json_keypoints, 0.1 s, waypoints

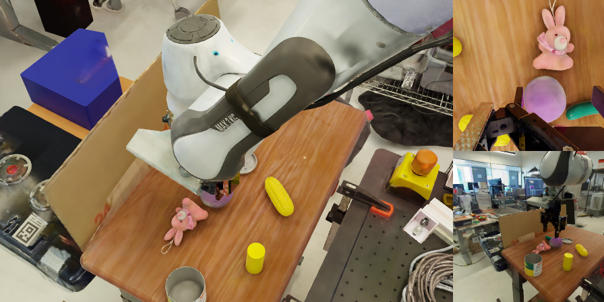R 580 52 80, 1 0 -100, 100 -7 1, 78. Camera 283 453 797, 32 -53 -78, -85 -52 0
{"arm": {"points": [578.4, 51.0, 200.4, 530.8, 54.7, 79.9, 628.6, 48.3, 80.9]}}

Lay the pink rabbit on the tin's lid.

{"arm": {"points": [588.0, 83.3, 199.2, 539.0, 91.7, 79.4, 636.0, 74.5, 79.0]}}
